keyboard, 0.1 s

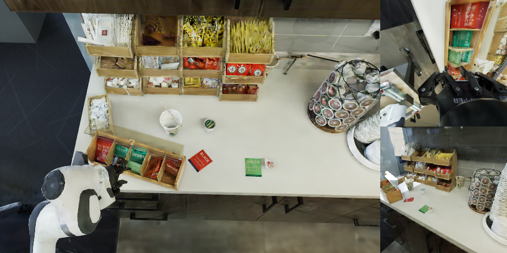R -219 987 307, 29 89 35, 26 -42 87, 45. Camera 1112, 1 89 45, 100 -1 0

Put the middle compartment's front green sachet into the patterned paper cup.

> d3 f4 w9
